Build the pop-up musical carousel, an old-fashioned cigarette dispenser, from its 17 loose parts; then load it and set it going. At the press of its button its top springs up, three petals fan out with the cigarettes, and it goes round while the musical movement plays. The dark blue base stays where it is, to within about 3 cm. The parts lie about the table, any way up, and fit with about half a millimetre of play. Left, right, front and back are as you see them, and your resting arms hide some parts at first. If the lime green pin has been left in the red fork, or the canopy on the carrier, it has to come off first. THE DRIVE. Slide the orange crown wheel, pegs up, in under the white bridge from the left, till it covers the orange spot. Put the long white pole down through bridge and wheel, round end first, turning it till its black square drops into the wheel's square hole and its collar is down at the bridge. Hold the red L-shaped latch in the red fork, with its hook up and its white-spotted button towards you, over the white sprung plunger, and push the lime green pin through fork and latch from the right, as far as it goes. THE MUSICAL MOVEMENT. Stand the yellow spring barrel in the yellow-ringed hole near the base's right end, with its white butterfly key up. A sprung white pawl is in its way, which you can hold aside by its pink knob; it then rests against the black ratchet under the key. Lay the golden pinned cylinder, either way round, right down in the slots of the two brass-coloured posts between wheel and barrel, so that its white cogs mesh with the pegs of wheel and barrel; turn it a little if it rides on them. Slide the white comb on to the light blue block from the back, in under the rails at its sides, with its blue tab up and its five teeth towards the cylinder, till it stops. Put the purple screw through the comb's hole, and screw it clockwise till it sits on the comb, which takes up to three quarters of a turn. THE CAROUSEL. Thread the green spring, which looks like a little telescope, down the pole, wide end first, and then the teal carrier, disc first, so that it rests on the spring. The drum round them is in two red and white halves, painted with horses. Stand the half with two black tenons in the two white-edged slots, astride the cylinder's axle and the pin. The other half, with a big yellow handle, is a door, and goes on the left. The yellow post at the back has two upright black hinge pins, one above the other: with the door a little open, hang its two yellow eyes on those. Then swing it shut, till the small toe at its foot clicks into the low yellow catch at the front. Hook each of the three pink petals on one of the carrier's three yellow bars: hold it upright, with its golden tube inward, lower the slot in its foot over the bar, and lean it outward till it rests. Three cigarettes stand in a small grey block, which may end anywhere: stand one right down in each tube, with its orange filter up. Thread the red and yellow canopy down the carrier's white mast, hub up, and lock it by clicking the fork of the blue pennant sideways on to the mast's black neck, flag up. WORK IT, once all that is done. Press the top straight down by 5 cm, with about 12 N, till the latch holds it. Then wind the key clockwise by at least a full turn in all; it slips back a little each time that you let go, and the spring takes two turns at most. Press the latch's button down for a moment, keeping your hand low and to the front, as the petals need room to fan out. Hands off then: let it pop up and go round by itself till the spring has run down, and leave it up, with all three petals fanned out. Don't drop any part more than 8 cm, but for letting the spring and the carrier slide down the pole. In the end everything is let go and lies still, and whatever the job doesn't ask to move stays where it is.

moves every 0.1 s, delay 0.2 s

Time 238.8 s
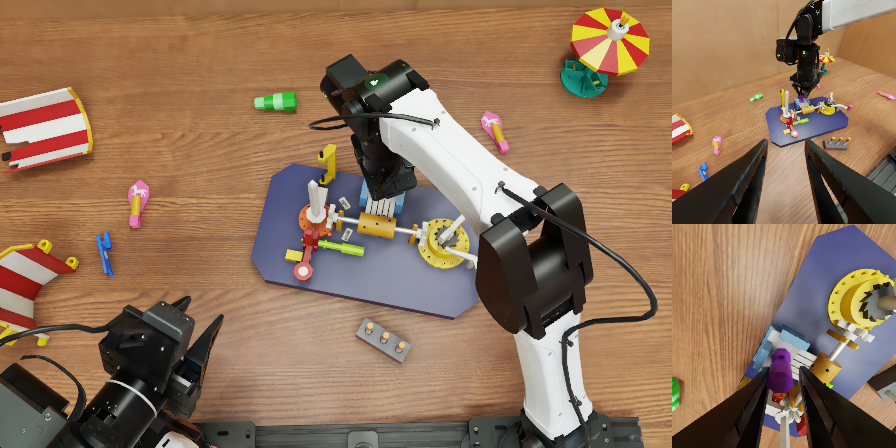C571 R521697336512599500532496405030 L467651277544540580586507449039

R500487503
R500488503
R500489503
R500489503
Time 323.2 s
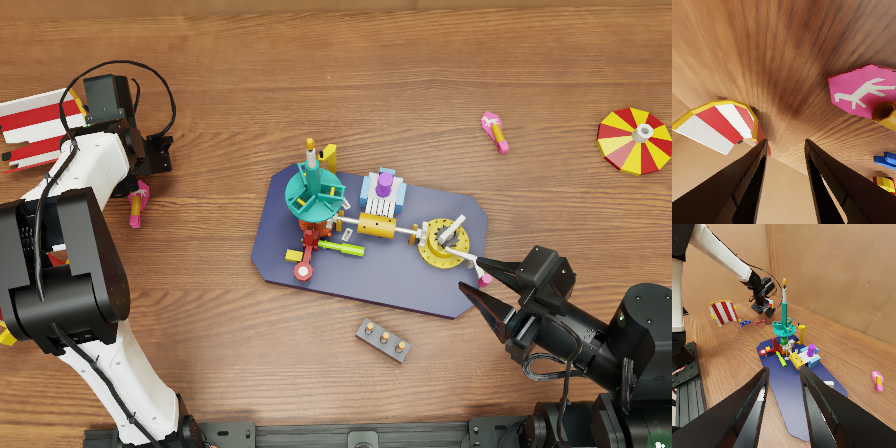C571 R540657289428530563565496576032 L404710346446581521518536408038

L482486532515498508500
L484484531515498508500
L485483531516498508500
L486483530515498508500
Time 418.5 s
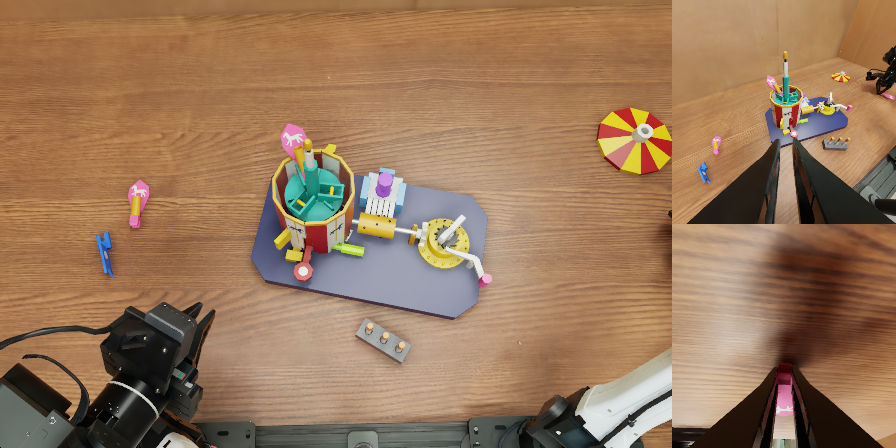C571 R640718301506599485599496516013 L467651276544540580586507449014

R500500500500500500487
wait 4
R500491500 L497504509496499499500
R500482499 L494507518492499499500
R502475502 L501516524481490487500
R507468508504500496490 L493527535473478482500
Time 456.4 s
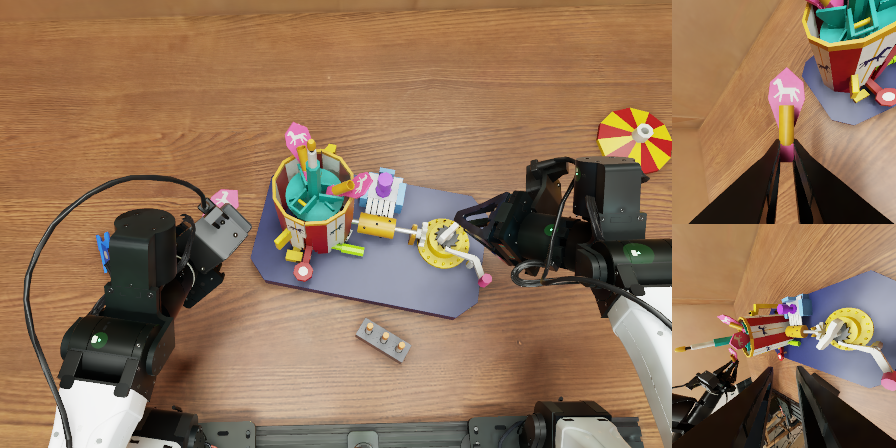C571 R544673311435566538559575470025 L460675307508569572557556440013

R509492498482514509500 L532484498514516513490
R509492498482514509500 L532484497514515512490
R510492499482514510500 L532484498513515512490
R510493499482514510500 L532485498513515512490
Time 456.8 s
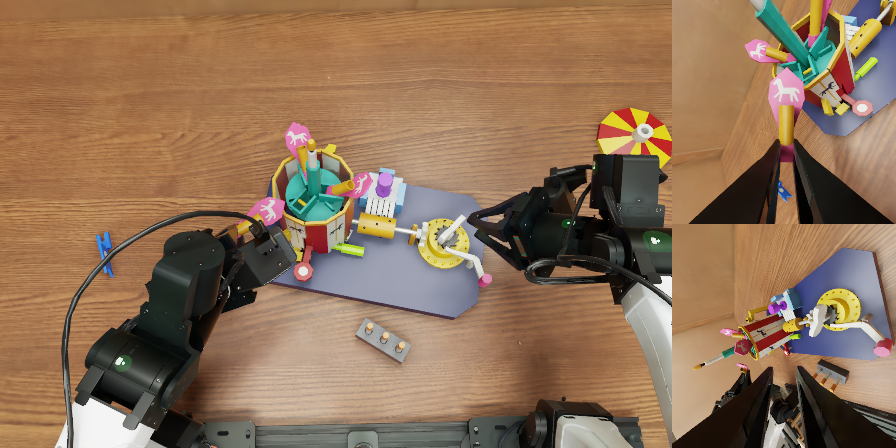C571 R547671309435568533547571447025 L472671305517561578536570438013

R509493498482514510500 L533486499514515512490
R509492498483514510500 L534487500514516513490
R509492498483515510500 L535491500513516514490
R509492498483515510500 L537492501513516514490
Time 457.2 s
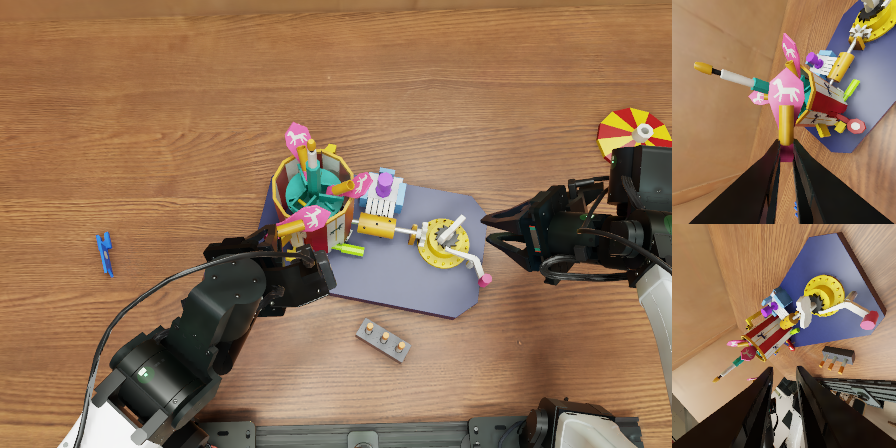C571 R551670308434569529531561427025 L485666304528551581517581444013

R509493497482515510500 L538493501513516513490
R510493498482514510500 L539493501513517513490
R509493498482514510500 L540493501512517513490
R509493499483514509500 L541494501512518513490
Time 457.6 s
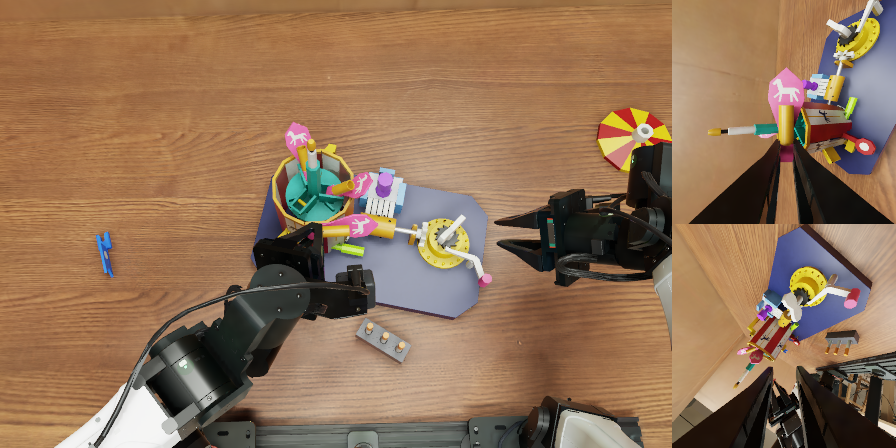C571 R555668306432568526513546412025 L499665304538545581496588453013

R506494500489510507500 L530491502510513509490
R506495500489510507500 L533486503511514507490
R507495498487511508500 L541483503512516506490
R506495499489510507500 L536483503510514504490
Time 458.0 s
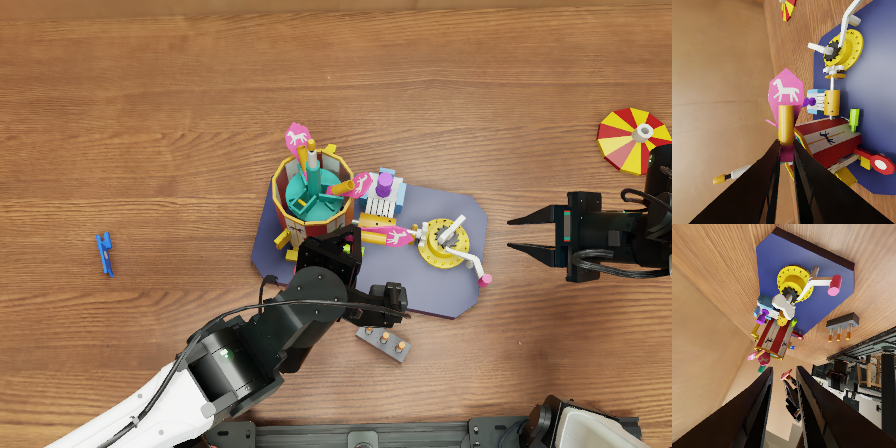C571 R557667306430567524500533406025 L508667305544544578478590462013

R506495500489510507500 L538483503510515505490
R506495499487511508500 L544481504512517505490
R505496499489510507500 L541481503510516503490
R506495499489510507500 L542485502510516504490
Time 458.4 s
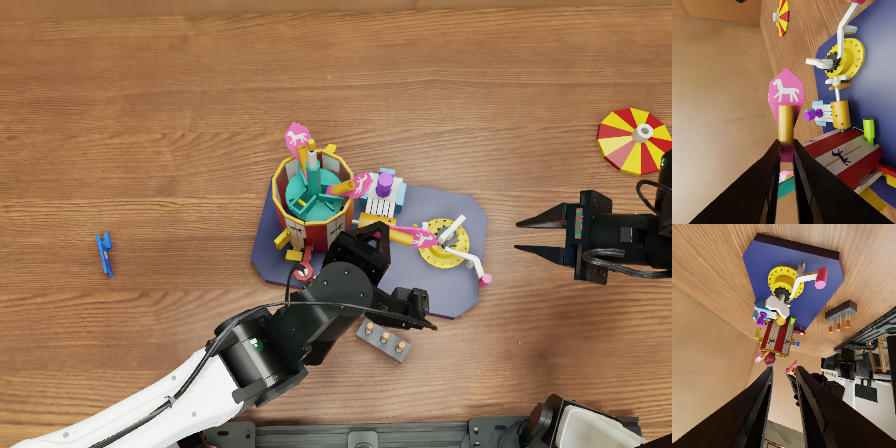C571 R560667305428565522488519403025 L519667307551541576466590474013

R507494499487511508500 L546485504511517504490
R506495500489510507500 L544484504510516503490
R506497500489509507500 L542487504510516504490
R505496499490509506500 L541486503510515503490
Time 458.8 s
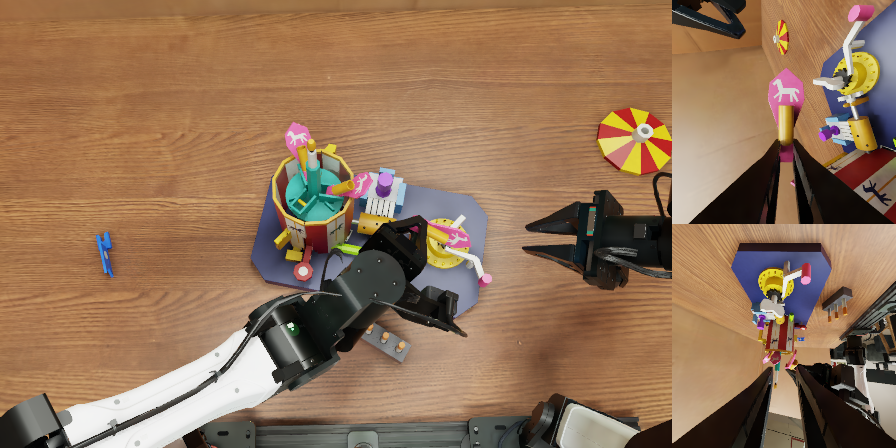C571 R562666304426564521477506403025 L530669308558541571455588485013

R505496500490508506500 L540486503509514502490
R504496500492507505500 L535486502508513501490
R503497501494505504500 L526484502506510499490
R504497500491508506500 L519482500505507497490
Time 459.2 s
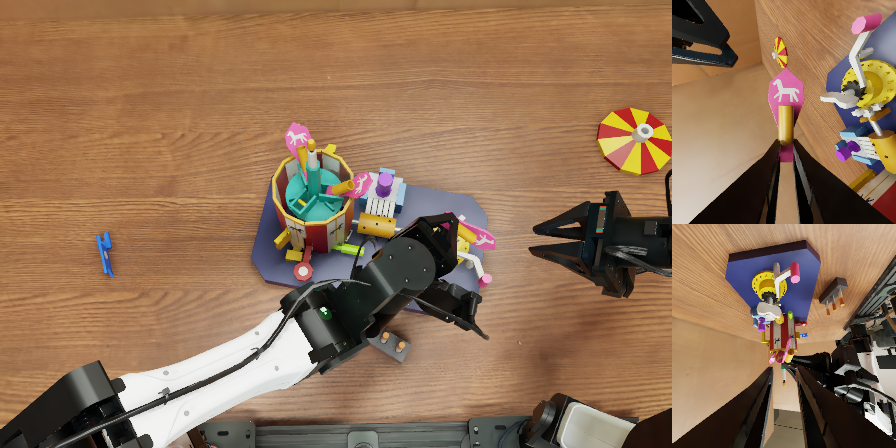C571 R564665303424562521470495405025 L539670310563541566448586496013

R506496499487511508500 L514481500504505496490
R503499500488510508500 L512482500503504496490
R498501502492507506500 L512482500503504496490
R494503502494505504500 L511483500503503495490
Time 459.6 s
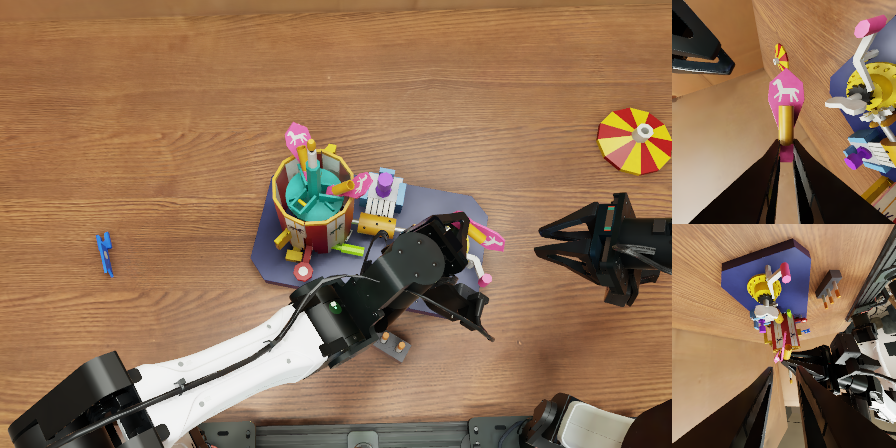C571 R565665303423560520463483409025 L541670310564541565447585500013

R492505502495504504500 L509487500502503496490
R490506500494504504500 L505493499
R487508497494503505500 L503497500
R489506495494502504500
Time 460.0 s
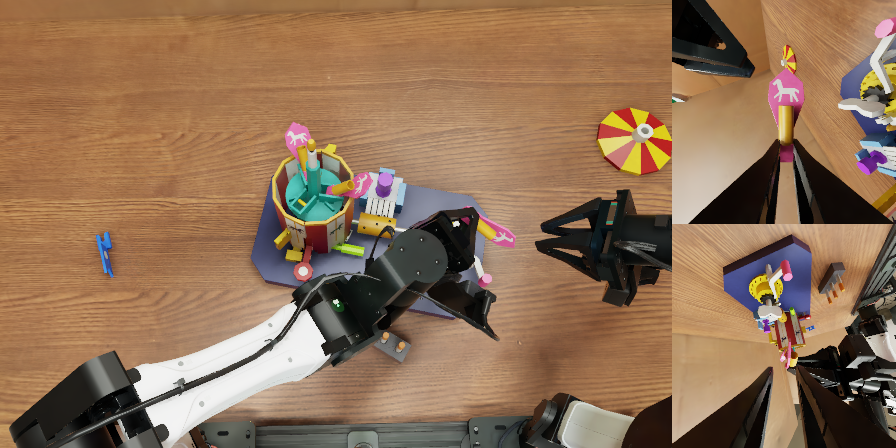C571 R565665305423559523459481411025 L544666310568537564450587503013

R492503494496501503500
R494502495497501503500
R494502495
R494502495
